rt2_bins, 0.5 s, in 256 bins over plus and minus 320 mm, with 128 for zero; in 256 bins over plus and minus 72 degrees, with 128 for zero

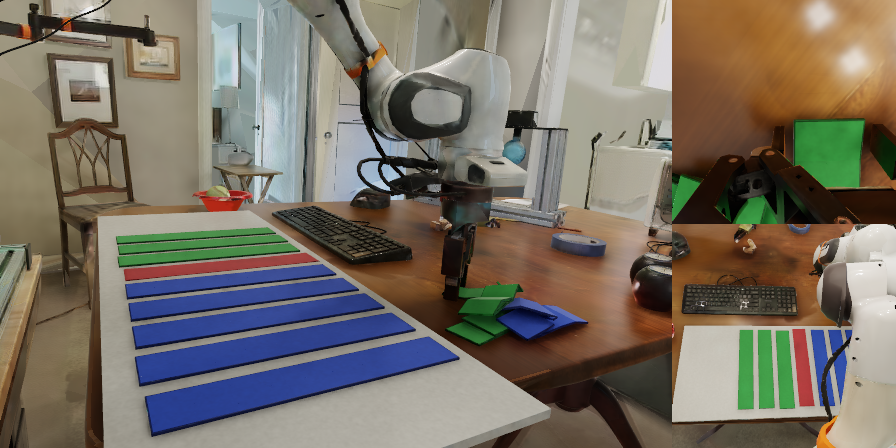R 679 -151 7, -1 0 -100, 78 62 0, 65. Camera 199 -654 249, 46 86 -22, 89 -46 5

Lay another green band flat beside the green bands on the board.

0 128 128 128 128 128 127 150
